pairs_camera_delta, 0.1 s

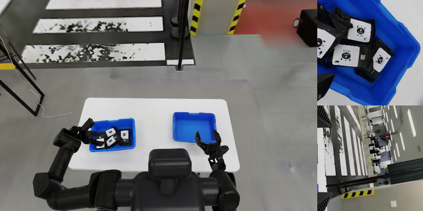R 286 144 1190, -18 -82 54, 97 -6 24, 104. L -391 232 1311, 47 26 84, 62 58 -53, 77. Camera 1334, 0 -55 -84

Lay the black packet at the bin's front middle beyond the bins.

L: position x=+14 y=+0 z=+4 rotation rx=-0.6 ry=+0.8 rz=+1.2 grip=-1
